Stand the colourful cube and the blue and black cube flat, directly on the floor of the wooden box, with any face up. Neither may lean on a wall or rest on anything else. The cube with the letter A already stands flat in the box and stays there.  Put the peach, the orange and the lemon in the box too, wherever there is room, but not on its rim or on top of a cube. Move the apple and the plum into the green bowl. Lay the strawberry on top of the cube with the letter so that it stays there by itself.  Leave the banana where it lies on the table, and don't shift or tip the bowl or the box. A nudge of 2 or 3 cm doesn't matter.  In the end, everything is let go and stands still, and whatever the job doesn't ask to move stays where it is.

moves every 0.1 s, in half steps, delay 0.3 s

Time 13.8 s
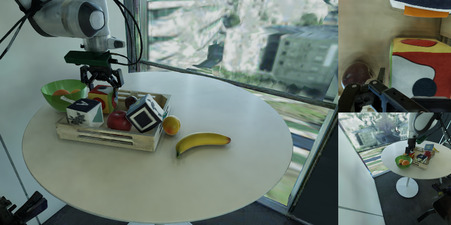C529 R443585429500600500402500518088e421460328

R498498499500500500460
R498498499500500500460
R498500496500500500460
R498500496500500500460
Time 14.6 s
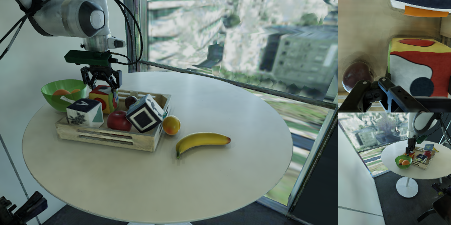C529 R443585429500600500402500518071e421459328

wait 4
R498474496
R499450495
R501424482
R505404468500498500490
R506444471
R506492475
R500534484501496505490
R499558495503496507490
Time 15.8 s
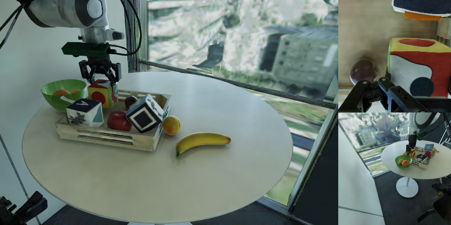C529 R444577428502600499402502518071e419456325

R501556505504496505490
R505550510507496504490
R510532515508496502490
R511518516506496501490
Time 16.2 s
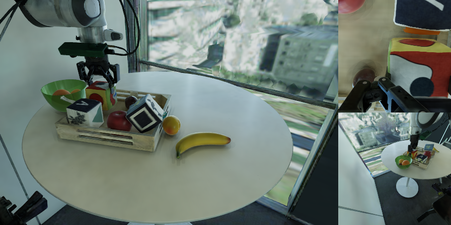C529 R443580423501600497402502518071e418455324

R511506516506496501490
R513502517507496500490
R513500517507496500490
R513500517507496500490
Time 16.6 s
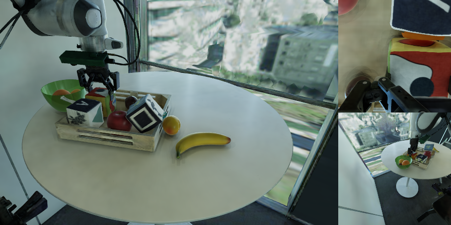C529 R442585423500600497402500518071e420457325

R511502513504496500490
R508502510
R505504508
R500502507
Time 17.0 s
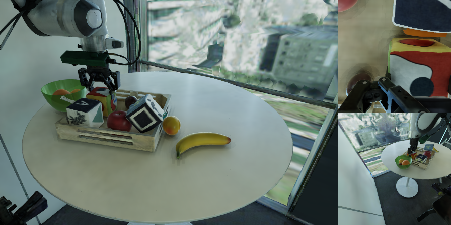C529 R443584424500600498402501518071e420457325

R499500506
R500500504
hold
hold
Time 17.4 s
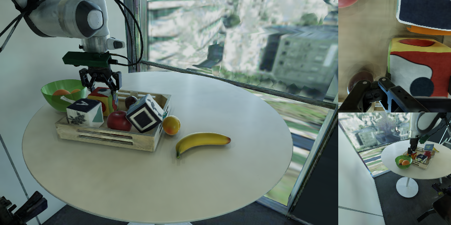C529 R444585424500600499401501516071e420457326

hold
hold
R497500498
hold
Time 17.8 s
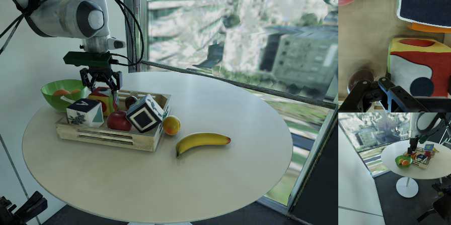C529 R444585425500600500401500516071e420457326

hold
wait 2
R498498499500500500517
R498498499500500500517
R498498499500500500517
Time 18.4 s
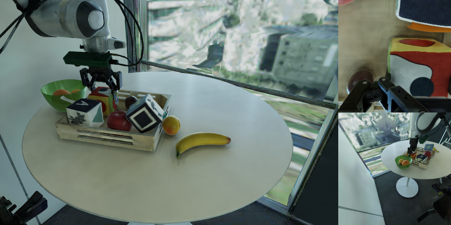C529 R444585425500600500401500517071e420457326

R498498499500500500511
R498484496
R497472493
R497460493
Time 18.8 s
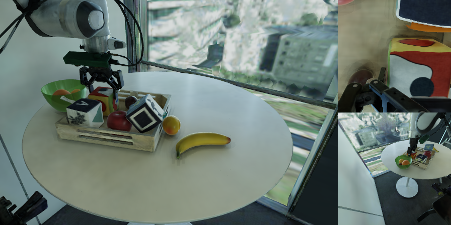C529 R444585425500600500401500517087e420457326

R500448493
R502440489499508497500
R504434486500516496500
R518432471503540488500
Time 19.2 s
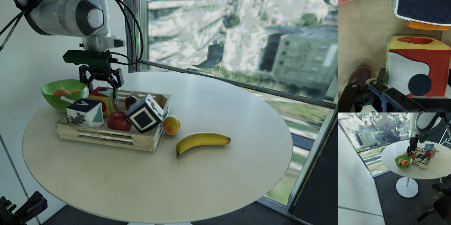C529 R444583426500600501401499517088e420457325

R531430456505562480500
R551434430508578472500
R566438414508586467500
R582444400512590465500
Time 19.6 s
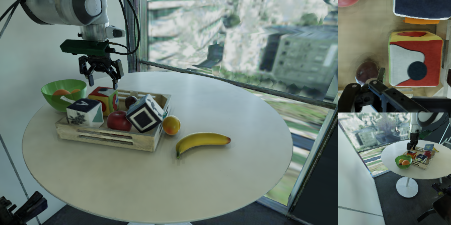C529 R445575426501600502404501526088e417453322

R592450390514592464500
R594458386516592463500
R593466388517592464500
R582478400517590464500
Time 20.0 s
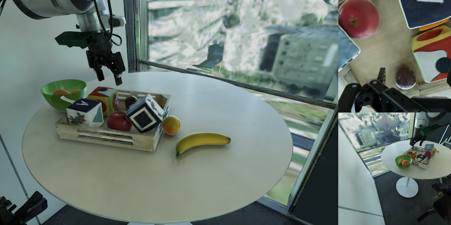C529 R456567417516599501424511563088e412448315

R573488411518588466500
R558504430517580468500
R549516446515574472500
R535526461511552478500
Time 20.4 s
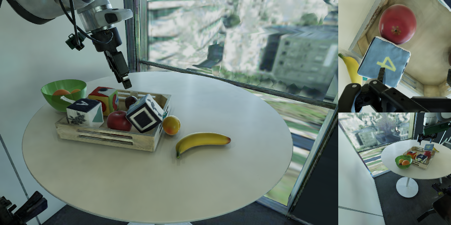C529 R471563401532595495463517591088e410444309

R527536474505534484500
R517530484502520489500
R510520492501512491500
R507508497501506494500
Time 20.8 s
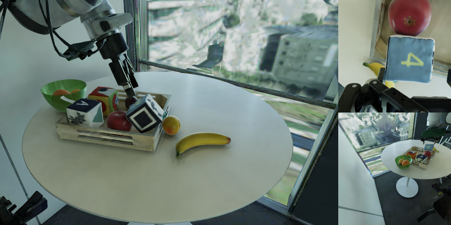C529 R479565394540591489497513599088e410444309

R506498501501504494500
R506496501501502494500
R506496501501502494500
R504498500
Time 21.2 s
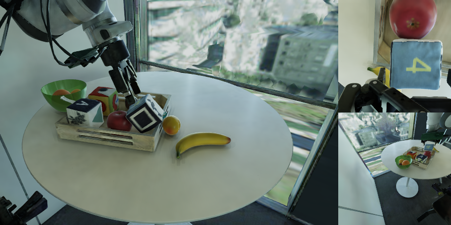C529 R480569392540591487502513599088e411445310

hold
hold
hold
hold
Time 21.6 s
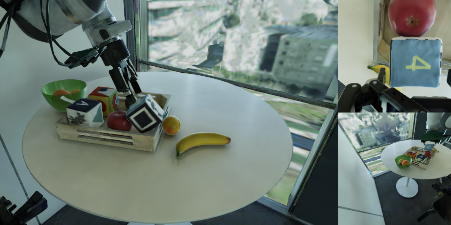C529 R480568392542590487504513599088e411445310

R506512501
R514522504
R517530503
R517534506
R518534509
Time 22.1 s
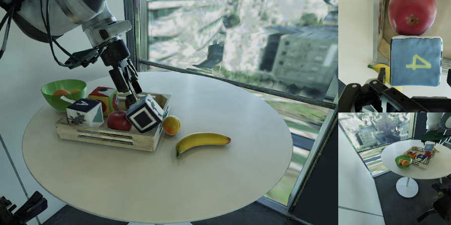C529 R481568392543589487504513599088e411445311

R518532509
R517532506
R515532502
R511522504
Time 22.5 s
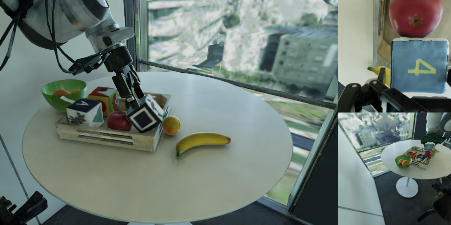C529 R483572391543589486504514599088e412446313

R508514507
R505508508
R505504508
R505502508
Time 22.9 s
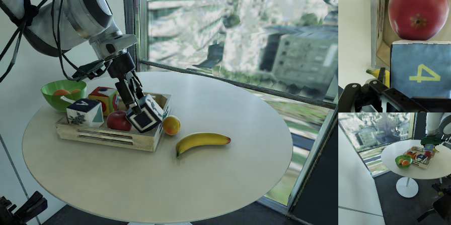C529 R484576391543589485504514599088e414448315

R506504506
R504504505
R502504504
R499502502
